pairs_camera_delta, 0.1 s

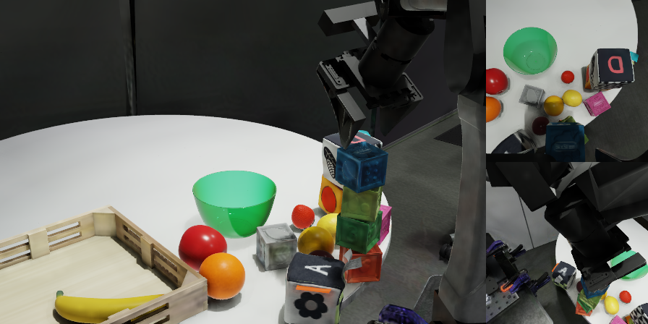R 181 -40 892, -26 54 80, 85 -26 45, 74. Camera 570, 0 -91 -41

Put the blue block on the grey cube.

position x=-2 y=+23 z=+14 rotation rx=-4.0 ry=+0.1 rz=-0.2
